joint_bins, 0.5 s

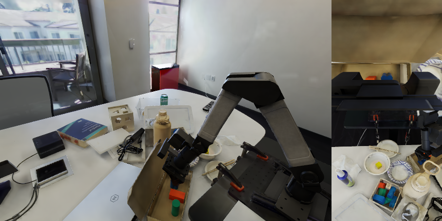R joints 23 128 54 13 -4 -6, 354 160 48, 42 25 -87, 50 -86 0, 48. Camera 45 524 637, 65 -60 -47, -67 -74 3

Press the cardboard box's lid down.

142 92 176 44 137 140 138
